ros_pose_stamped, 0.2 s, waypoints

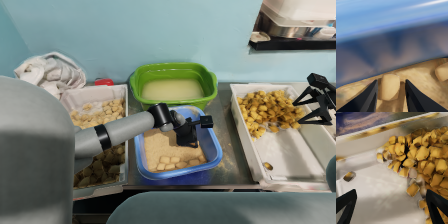R 466 -396 179, 19 58 -80, 95 -31 0, 89. L 437 -50 34, -1 -54 -84, -100 1 1, 34. Base. Camera 62 59 585, 70 0 -71, 0 -100 1
right_pose: {position: {x: 0.4658, y: -0.3962, z: 0.1792}, orientation: {x: -0.767, y: -0.556, z: -0.258, w: 0.189}}
right_gripper: {position: 0.0892}
left_pose: {position: {x: 0.4374, y: -0.0496, z: 0.0337}, orientation: {x: 0.675, y: -0.682, z: 0.196, w: 0.202}}
left_gripper: {position: 0.0343}
base: {forward: 0.0000, left: 0.0000, turn_left: 0.000}

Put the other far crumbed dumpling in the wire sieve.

right_pose: {position: {x: 0.4661, y: -0.3961, z: 0.1795}, orientation: {x: -0.766, y: -0.554, z: -0.262, w: 0.192}}
left_pose: {position: {x: 0.4394, y: -0.0496, z: 0.0317}, orientation: {x: 0.676, y: -0.682, z: 0.196, w: 0.201}}
left_gripper: {position: 0.0188}
